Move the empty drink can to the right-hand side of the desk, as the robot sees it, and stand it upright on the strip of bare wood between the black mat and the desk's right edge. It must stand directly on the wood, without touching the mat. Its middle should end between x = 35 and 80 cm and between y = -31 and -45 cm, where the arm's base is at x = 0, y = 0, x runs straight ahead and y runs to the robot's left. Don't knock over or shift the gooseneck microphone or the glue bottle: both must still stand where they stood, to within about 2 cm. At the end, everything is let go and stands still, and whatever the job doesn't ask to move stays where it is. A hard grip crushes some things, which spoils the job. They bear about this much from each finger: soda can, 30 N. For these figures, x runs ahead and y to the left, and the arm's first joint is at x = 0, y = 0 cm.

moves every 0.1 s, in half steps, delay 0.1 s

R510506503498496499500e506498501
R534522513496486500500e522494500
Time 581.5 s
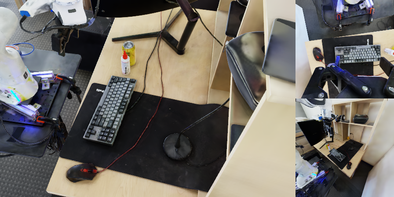C554 R434678423482598506534500594088e334614458

R573546528489470499500e549490500
R612578550487452500500e578484501
R643612577484434501500e607482501
R661644607484418501500e631486502
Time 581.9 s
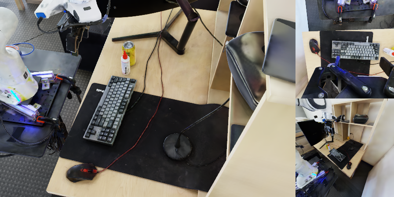C554 R450689433485599496510505599088e344613458

R664668637487406500500e647492503
R651684671494398499500e653502504
R601632623497426501500e611504502
R583632641503422499500e607512501
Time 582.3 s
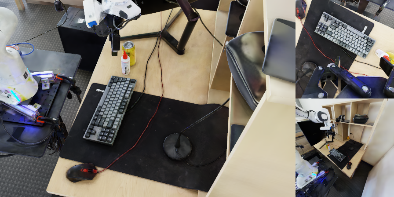C554 R469713456489599487470509595088e360612459

R571632666509416496500e606518502
R557644706514408494500e610524504
R531644726519410494500e611530507
R509626713521418495500e600532506
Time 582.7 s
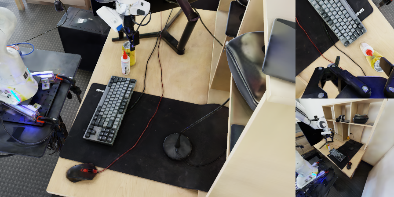C554 R477736490497600492429503571088e377615460

R499594670520434497500e580528500
R502558606515456497500e555520497
R510526547509474496500e530512495
R515506510504486496500
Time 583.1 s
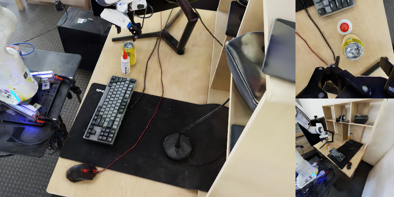C554 R475746509498600500416498554088e386618461

R517496493500492496500
R516492490499494497500
R513492493
R512492495
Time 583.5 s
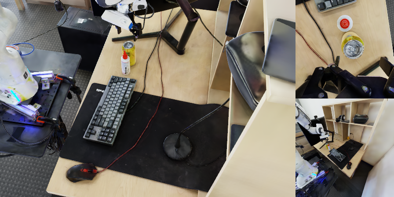C554 R475747509499600500415499552088e387619460

R511494496
R508496497
R504498500
hold
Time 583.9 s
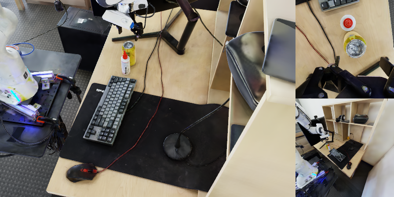C554 R477746508500600500414500551088e387619460

hold
hold
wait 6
R495524488
R491550478
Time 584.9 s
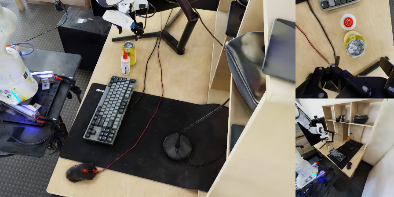C554 R477746509499600500414500551088e388619460

R490548479
R492560485
R496560491
R496558496
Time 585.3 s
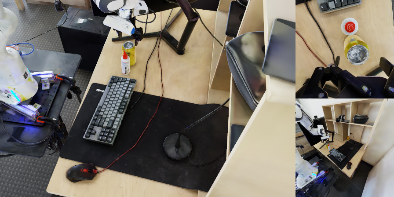C554 R476755506498600500413498549088e392621458

R496552498500506496500
R495544502500506496500
R494530504500506496500
R494524504500506496500
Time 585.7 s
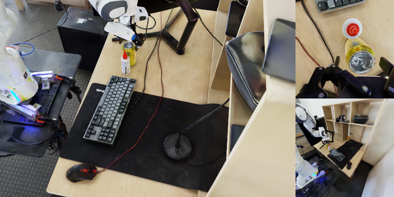C554 R476760505498600500413498549088e396623458

R495522502500506496500
R495522502500504496500
R495524502500504496500
R493526501500504496500
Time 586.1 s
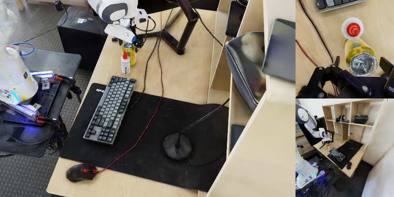C554 R476763505498600500413498549088e398625457

R493522501500506496500
R493516501500506496500
R493510501499506497500
R495506502499504497500
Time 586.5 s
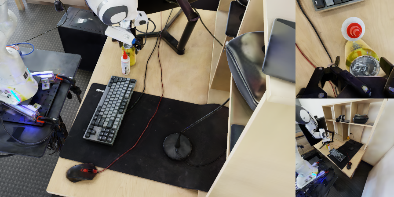C554 R476765505498600500413498550088e399625457

R495504502500504496500
R495504502
R494502499
R495498497
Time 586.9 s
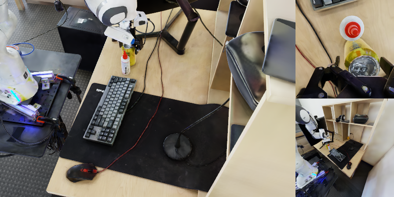C554 R476766506499600500414499551088e399626458

R498496495
R500494496
R500494496
R499494497
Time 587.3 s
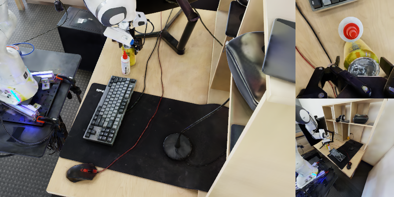C554 R476766506500600500414499551088e399625458

R498496499
hold
hold
hold
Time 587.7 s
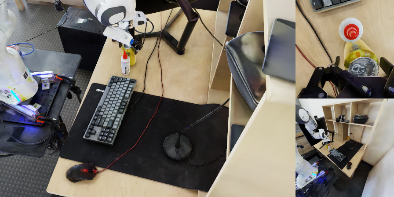C554 R476765506500600500414500551088e398625458

hold
hold
R500500500499500502478
R500500500499500502478
R500500500499500502481
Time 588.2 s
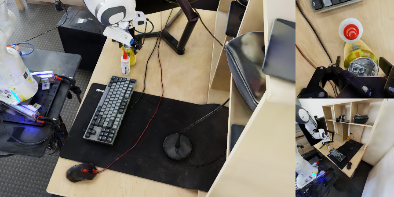C554 R476765506500600500414500551071e398625458

R500500500499500502490
hold
hold
hold
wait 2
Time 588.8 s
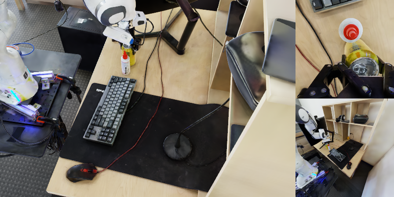C554 R476765506500600500414500551066e398625458

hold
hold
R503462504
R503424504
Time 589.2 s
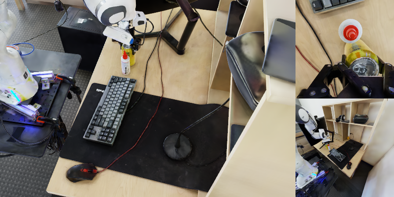C554 R475765505499600499414500551066e397624458

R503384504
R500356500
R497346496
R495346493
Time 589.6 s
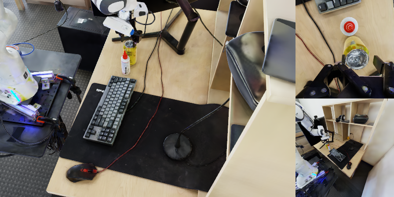C554 R477748507499600499415500552066e388620460

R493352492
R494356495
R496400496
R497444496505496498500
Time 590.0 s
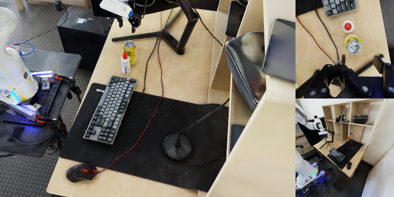C554 R476726506500600497415501553066e376615462

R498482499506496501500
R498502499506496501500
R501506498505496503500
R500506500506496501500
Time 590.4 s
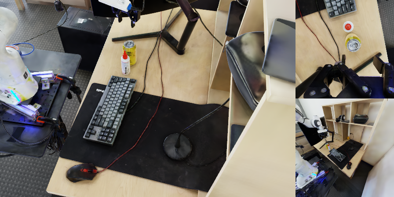C554 R476723506500600498415501552066e372614463

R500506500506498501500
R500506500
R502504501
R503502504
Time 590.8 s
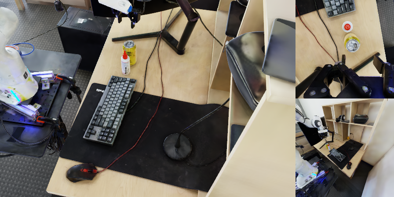C554 R475724505499600500414499551066e372614463

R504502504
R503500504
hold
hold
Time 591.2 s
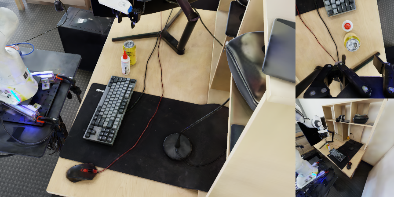C554 R476724506500600500414500551066e372614463

hold
R501526498500500500523
R503554499500500500523
R503580499499500502520
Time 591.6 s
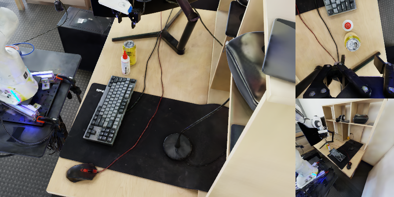C554 R476726506500600501414500551077e374615462

R504598500497500501510
R509602500
R510604503
R509602505
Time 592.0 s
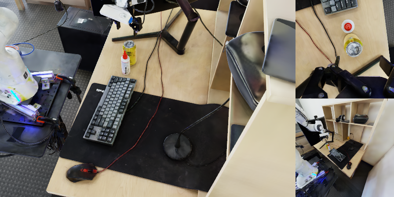C554 R476740506500600501414499550088e381617461

R509598505
R508572502
R508564502
R508554502
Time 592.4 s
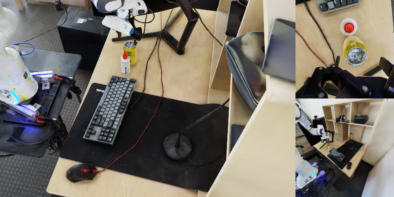C554 R476753506499600502414498550088e390620458

R506552501
R506548501
R504544500
R504530500
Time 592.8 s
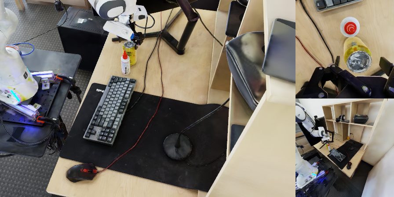C554 R476759506499600502414498550088e394622458

R504526500
R505522498495502497500
R505524498495502497500
R505526498494502499500
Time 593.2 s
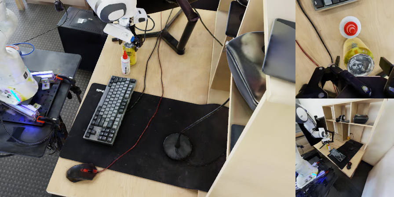C554 R476762506499600502414498551088e397624457

R504528497494502499500
R505524498494502499500
R507518499
R507512499
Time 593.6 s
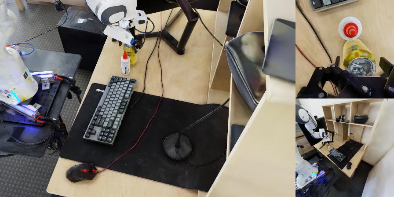C554 R476764506498600502414498551088e398625457

R509508500
R509508500495500497500
R508506502
R506504501
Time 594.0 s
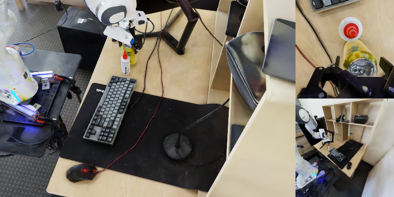C554 R476765506499600500414499551088e399625458

R506502501
R504502500
hold
hold
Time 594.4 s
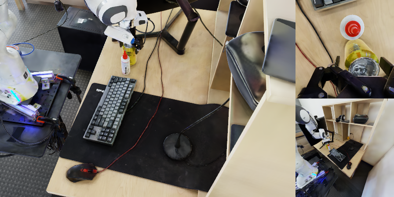C554 R477766506500600500414500551088e400626458

hold
hold
hold
R498498499500500500478
R498498499500500500478
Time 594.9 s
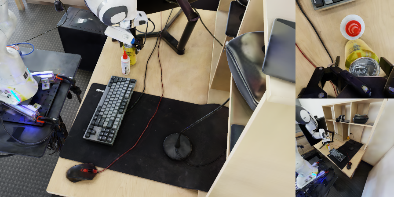C554 R477766506500600500414500551085e400626458

R498498499500500500481
R498498499500500500491
hold
hold
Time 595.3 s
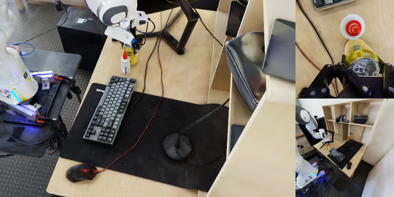C554 R477766506500600500414500551066e399625458

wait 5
R496460498
R496422498
R496382498
R496354496
R495344493
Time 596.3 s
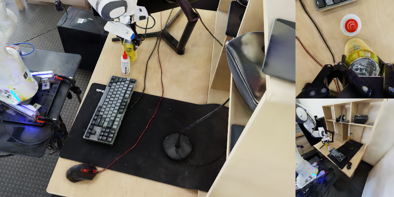C554 R478751507500600500415500553066e391621459

R493344492
R492348494
R492352494
R493396496
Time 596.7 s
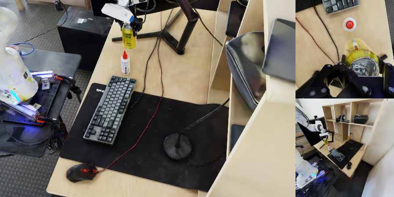C554 R477732506501600498415501553066e379616461

R494438499
R496476500503496504500
R496496503504496504500
R499500502506496505500
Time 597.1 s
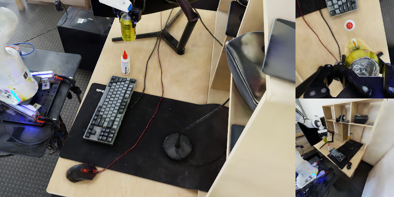C554 R477724506501600497415503552066e373614463

R499500502506496505500
R501500503505498503500
R502498505
R502498505
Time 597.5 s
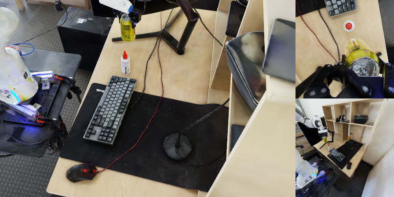C554 R476724506500600499414500552066e373614463

R502498505
R503498504
hold
hold
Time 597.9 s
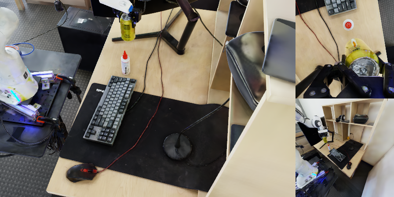C554 R477724506500600500414500551066e373614462

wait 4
R499490470
R500480442500502500500
R499474428
R498472411498504499500
R493476404496506498500
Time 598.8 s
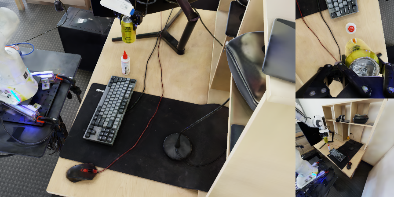C554 R478722498499600501415498552066e372614462

R488480400496508498500
R483486419496506498500
R482492417497508496500
R481494414497508496500
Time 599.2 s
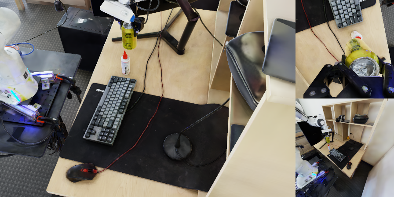C554 R479720486498600501417498555066e369613461

R480496402497510496500
R481496418497508496500
R482498417497510496500
R483498415497512496500
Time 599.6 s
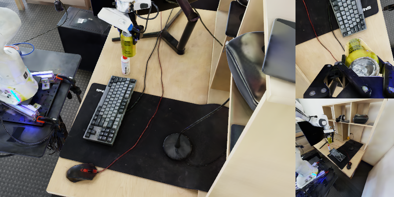C554 R479719474498600502419498559066e367613460

R483498406497514496500
R483498422497510496500
R484498420497512496500
R485498419497514496500
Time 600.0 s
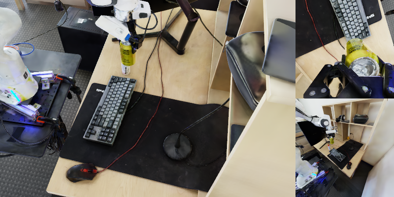C554 R479719460498600502424498565066e367613459

R484498407497516496500
R485498423497514496500
R485500419497514496500
R486502417496516498500
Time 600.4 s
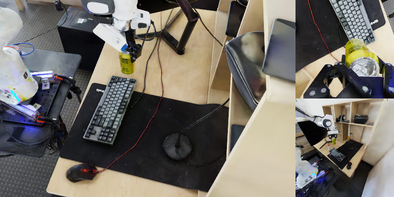C554 R479719448499600502429498571066e367613457

R486504408496518498500
R487504424496514498500
R491508421496514498500
R493510416496516498500
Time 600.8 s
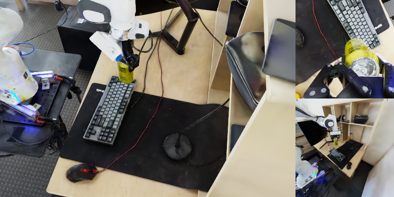C554 R478719436499600503436497577066e367613456

R496514406496518498500
R500512420496516498500
R504514417495516497500
R509514412495518497500
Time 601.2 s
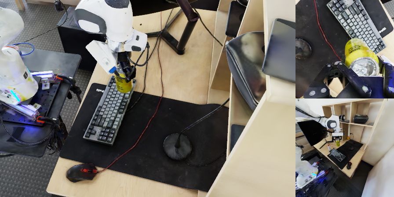C554 R476720426499600504443496582066e368613453

R510516402494520499500
R509514417494516499500
R510518413494518499500
R511520412494520499500
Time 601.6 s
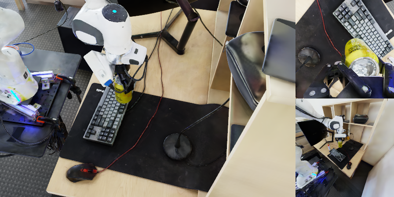C554 R476722414499600505450496586066e371614450

R511522403494524499500
R510518418494520499500
R510520413494522499500
R511524412493522501500
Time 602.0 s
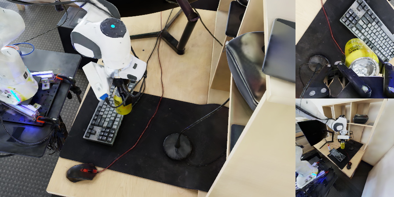C554 R476725401500600505459495591066e375615444

R511526403493524501500
R510522418493520501500
R511526416493520501500
R511528412491522500500
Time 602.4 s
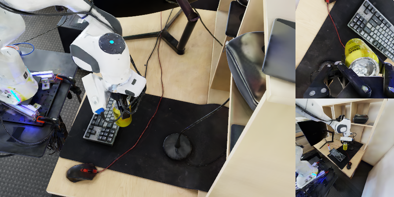C554 R476728390500600506468495595066e378617439

R511530403491524500500
R510526418493520501500
R509528415493518501500
R509530411493520501500
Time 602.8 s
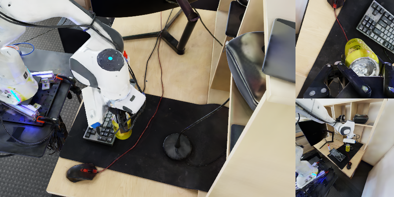C554 R476732378501600506477495597066e382620434

R510532402493522501500
R510528418493518501500
R510530413493516501500
R512532410493516501500
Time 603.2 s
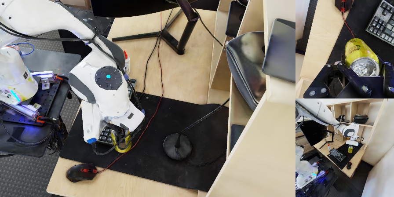C554 R476735367501600506484494599066e386623428

R511534403492518503500
R510528418492516503500
R510538418492516503500
R510546418492516503500
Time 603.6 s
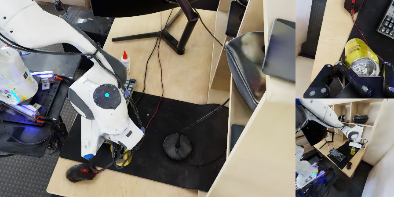C554 R476739357502600506491494599066e389627422

R509552411492516503500
R509544424492512503500
R511558434492512503500
R510568445492512503500
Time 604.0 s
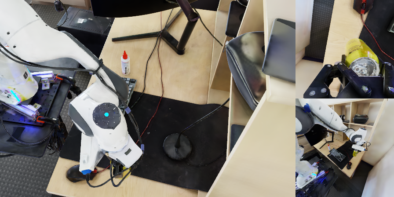C554 R476747346502600506497494600066e393633416

R512572450492512503500
R510562458492510503500
R510554467492508503500
R509546473492508503500
